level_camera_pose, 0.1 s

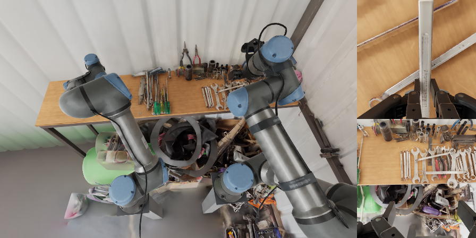R 267 631 582, -2 89 46, 100 -2 8, 88. L -507 1010 814, -4 100 1, 31 0 95, 18. Camera 1050, -2 86 51, 100 2 0
R567658395498589546600498508088 L373753453496600501531500595018

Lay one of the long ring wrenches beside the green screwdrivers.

L373750453496600501531501595000
